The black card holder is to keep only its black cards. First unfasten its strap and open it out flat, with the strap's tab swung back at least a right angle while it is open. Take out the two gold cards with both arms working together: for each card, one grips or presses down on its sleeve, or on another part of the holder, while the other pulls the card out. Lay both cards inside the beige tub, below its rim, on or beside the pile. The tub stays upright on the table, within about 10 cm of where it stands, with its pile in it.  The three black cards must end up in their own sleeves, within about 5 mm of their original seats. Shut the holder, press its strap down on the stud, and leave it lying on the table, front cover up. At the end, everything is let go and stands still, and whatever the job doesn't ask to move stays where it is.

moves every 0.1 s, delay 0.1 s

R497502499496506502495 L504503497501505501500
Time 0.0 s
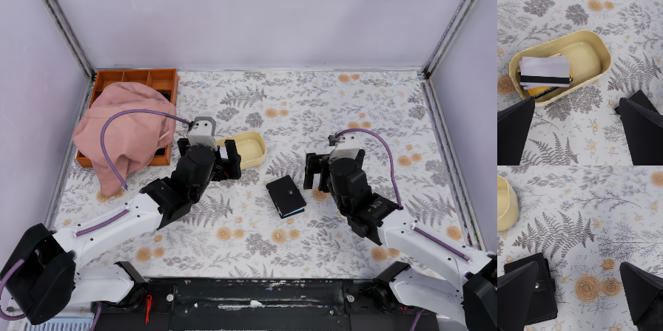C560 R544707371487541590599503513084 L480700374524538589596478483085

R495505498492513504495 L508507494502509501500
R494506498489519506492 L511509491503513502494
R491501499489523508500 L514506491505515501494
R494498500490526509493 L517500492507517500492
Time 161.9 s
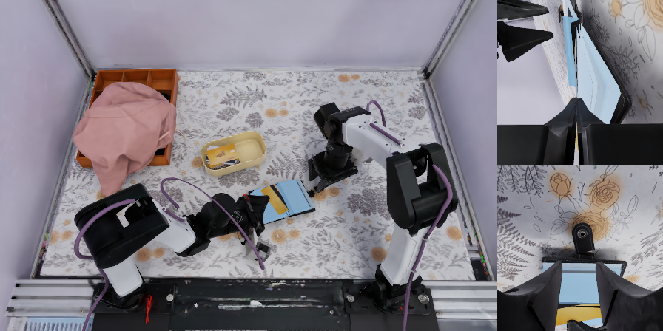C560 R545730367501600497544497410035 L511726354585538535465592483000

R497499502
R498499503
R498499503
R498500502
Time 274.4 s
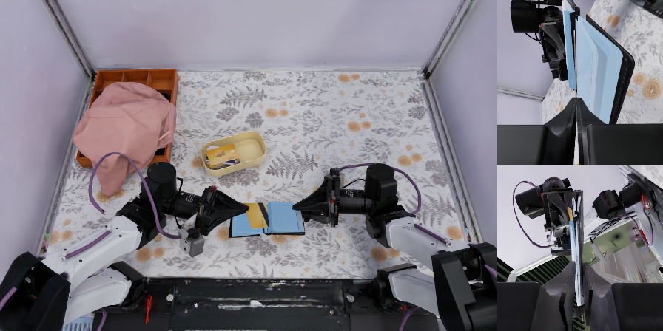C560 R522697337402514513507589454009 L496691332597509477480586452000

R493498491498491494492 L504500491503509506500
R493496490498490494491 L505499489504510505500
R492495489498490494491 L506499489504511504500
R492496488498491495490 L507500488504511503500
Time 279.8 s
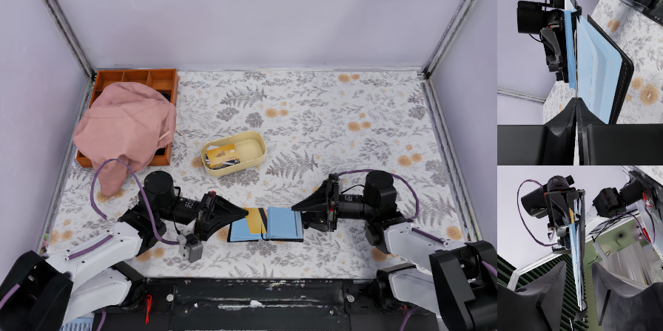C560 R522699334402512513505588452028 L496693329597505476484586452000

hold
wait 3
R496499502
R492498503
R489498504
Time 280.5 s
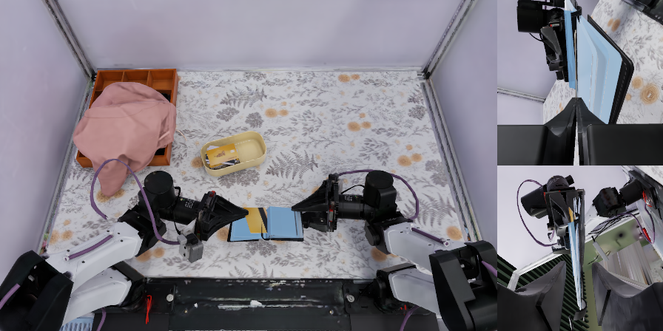C560 R521699333401512511505587452028 L496693329597505477484586452000

R487498508
R487498511502504500500
R488496513503504500500
R490496513503505501500
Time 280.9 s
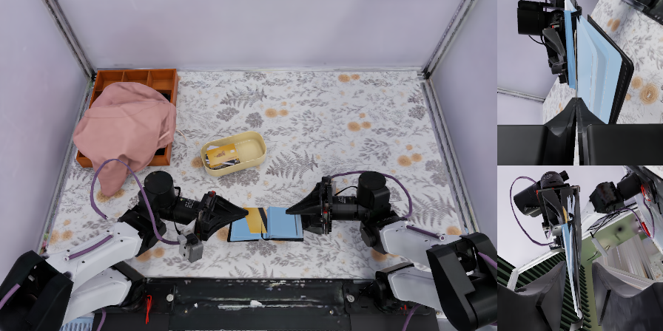C560 R518700332401513509507586450028 L496694329597506477483585451000

R488496512504504500500 L500496502
R487497512503505500500 L501494503503500499500
R487498512503505500500 L501492503505499498500
R489497513504505500500 L502491503505499498500
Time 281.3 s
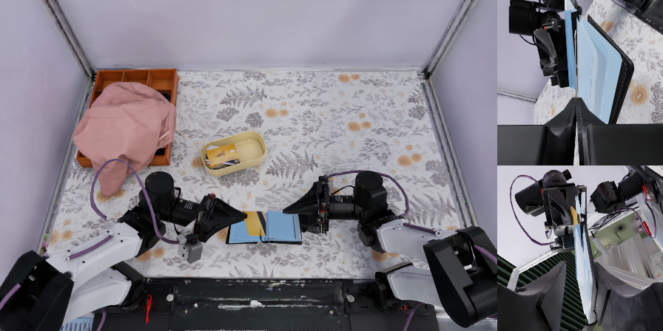C560 R516700333401513508507586449028 L495695328597507476481583448000

R490496513505505500500 L503490503506499497500
R491495513505506500500 L503489503506500497500
R491494513505506500500 L504489503507500497500
R491495513505506500486 L504489503507500497500
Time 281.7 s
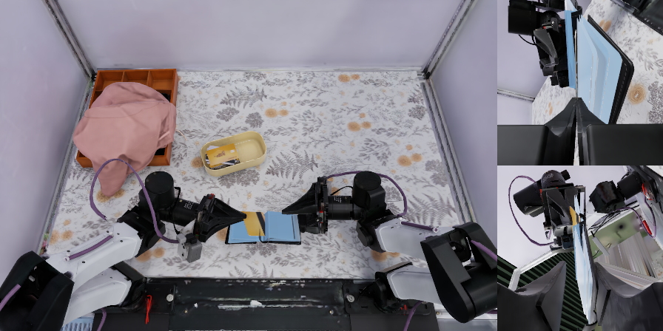C560 R516700333401513507507586449028 L495696329597507476481583447000

R491495512506506500486 L504489503507500497500
R491495512506506500475 L504489502506500497500
R492495512506506500484 L504491500505501498500
R495495512504505501489 L503492501504501498500
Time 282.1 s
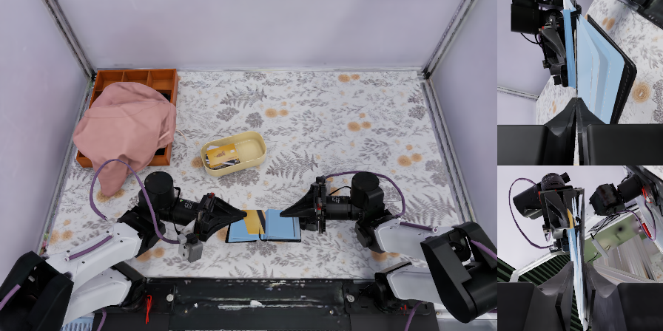C560 R515700333401513509507586450011 L495695329597507477482584448000

R495496510503504501489 L503492501504501498500
R496496510503504500490 L503492500504501498500
R496496509503504500490 L503492500504501498500
R496496509503504500490 L503492500504501498500
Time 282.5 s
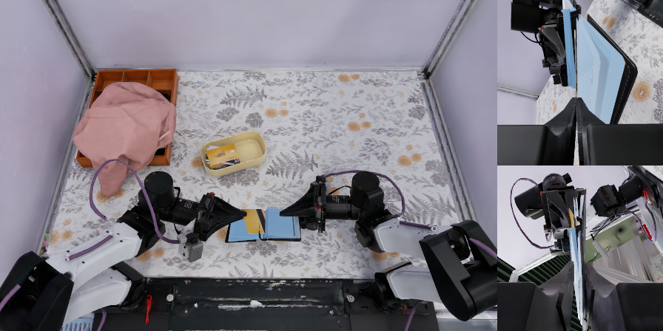C560 R515700333401513509507587450011 L495695330597507478482584448000

R496496509503504500490 L503492500504501498500
R496496509503504500490 L503492500504501498500
R496496509503504500490 L503491500504501498500
R496496509503504500490 L503492500504501498500
R496496509503504500490 L503492500504501498500
R496496509503504500490 L503491500504501498500
R496496509503504500490 L503492499504501498500
R496496509503504500490 L503492499504501498500
R496496509503503500490 L503492499504501498500
R496496509503503500490 L503491499504501498500
R496496509503503500490 L503492499504502498500
R496496509503503500490 L503492499504502498500
R496497509503503500490 L503492499504502498500
R496497509503503500490 L503492499504502498500
R497497506502502500490 L502494499503501498500
R498498504501501500490 L502496499502501499500
R499498501500500499490 L501498499
R500499499499499499490 L500500498501501500500
L500500498501501500514
L500500498501501500510
L500500498501501500508
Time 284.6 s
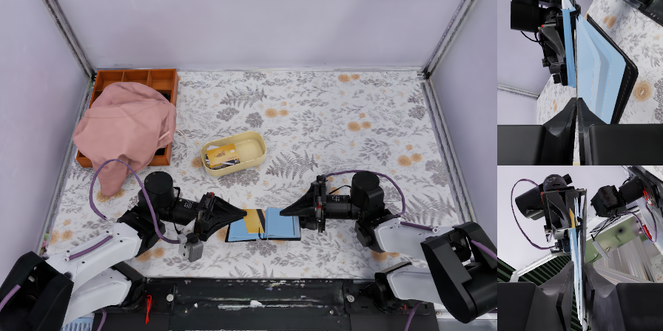C560 R515700333401513509507586450010 L495695330597507478483584449007

L500500498
hold
hold
hold
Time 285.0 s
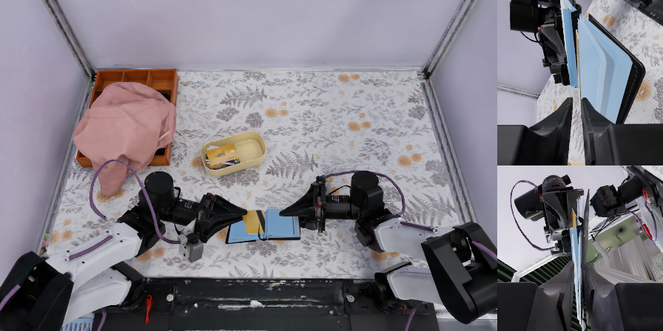C560 R515700333401514509507586449010 L495695330597507478483584449010

hold
L494497499500498501500
L488495501500495502500
L482494502499492503500
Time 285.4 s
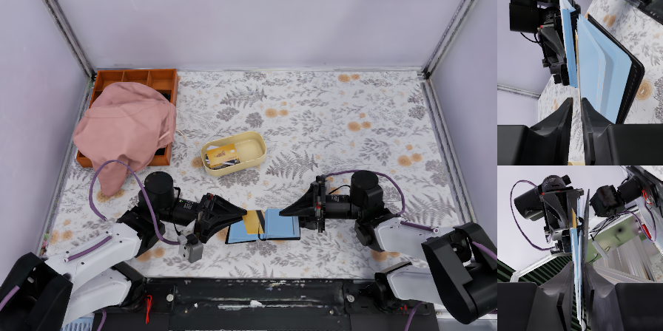C560 R514700333401514508508586450010 L495695329597507479483585450010

R502502501 L479496504498491504500
R504506502 L475499509497488506500
R503507502498502499490 L474501510497488507500
R502506500 L474505509496489508500
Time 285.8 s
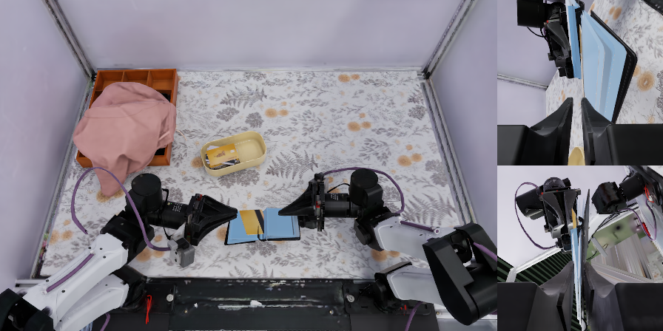C560 R514698333401513507508587451010 L489691329599509486485587453010

R501506499 L476509507495490508500
R501505499 L479512505494491508500
R501503500 L486511502494494506540
L492510501495496504540
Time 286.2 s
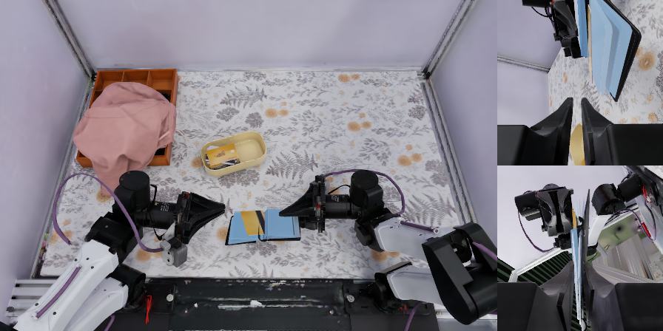C560 R515700333401514508508586450010 L483690331599514495486587453015

L495508502495497503532
L496506504496497502505
L497505505496497502500
L497504505497497501500
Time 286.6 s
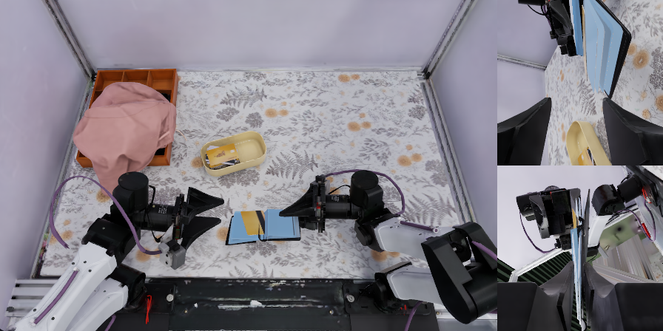C560 R515700333401514508508586450010 L482691330599515495484586452052

L497503505497498501500
L498502504498498501500
L498505501
L498506497
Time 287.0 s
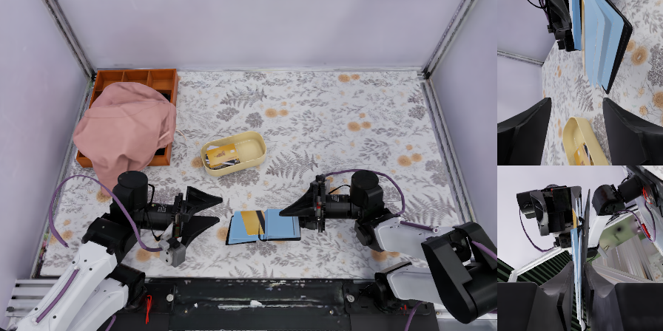C560 R515700333401513508508587451010 L481692331599516497485585449052

L497507496
L496509495
L495512494
L495515492
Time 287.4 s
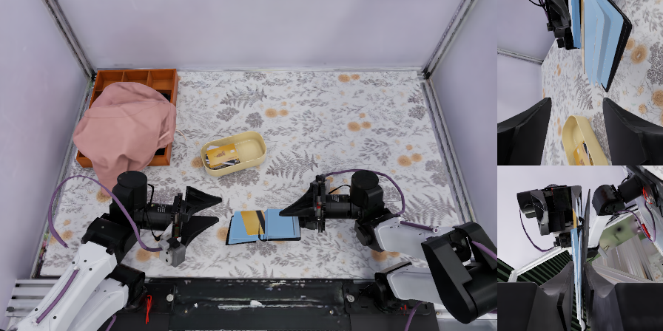C560 R515700333401513508508587451010 L481692331599516498485585450052

L496516491
L498515492497502500500
L499512493497502500500
L500511493497502500500
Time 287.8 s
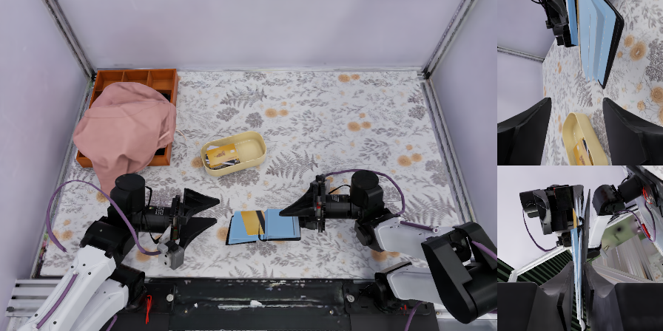C560 R515700333401513508508587451010 L480693331599516499485586451052

L500510493497502500500
L500510493497502500500
L500508494498502500500
L500505495
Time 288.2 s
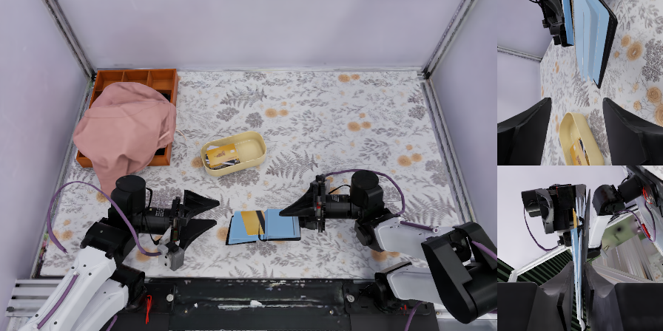C560 R515700333401513508508587451010 L480695330599517499485585449052

L501501496
L501500497
hold
hold
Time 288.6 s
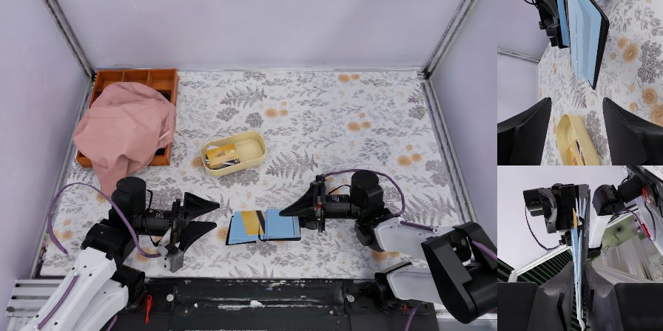C560 R515700333401513508508587451010 L480696329599517498485585449052

hold
hold
L501502498500499498500
L503504497499499497500
L505505495499498496500
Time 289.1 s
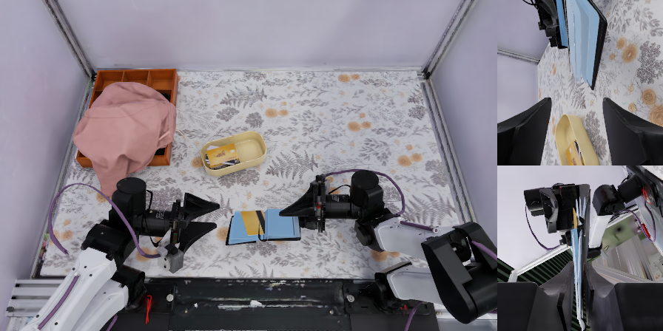C560 R515700333401513508508587451010 L480697329599516497485584448052

L506501497499497495500
L505497502500496496500
L502496507500494498500
L509494508501495499500
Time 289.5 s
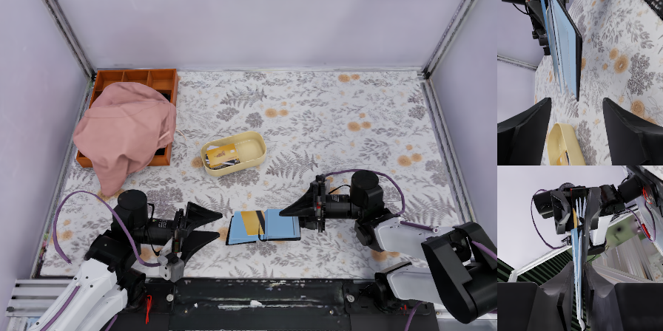C560 R515700333401513508508587451010 L481699325599512495487584447052

L516495507501496499500
L522497505501497499500
L523498508500495499500
L523496511501493498500
